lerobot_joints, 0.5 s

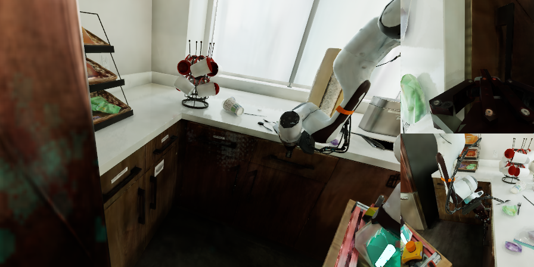R joints -42 22 12 -137 -106 138 45, 408 -346 -62, 6 -73 -68, -32 63 -70, 0. Camera 152 653 389, 61 -67 -42, -69 -71 12
{"j1.pos": -41.8, "j2.pos": 22.5, "j3.pos": 11.6, "j4.pos": -136.8, "j5.pos": -106.4, "j6.pos": 138.2, "j7.pos": 45.4, "grip.pos": 0}

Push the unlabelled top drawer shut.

{"j1.pos": -40.6, "j2.pos": 22.2, "j3.pos": 12.8, "j4.pos": -136.6, "j5.pos": -104.4, "j6.pos": 137.7, "j7.pos": 45.1, "grip.pos": 17}
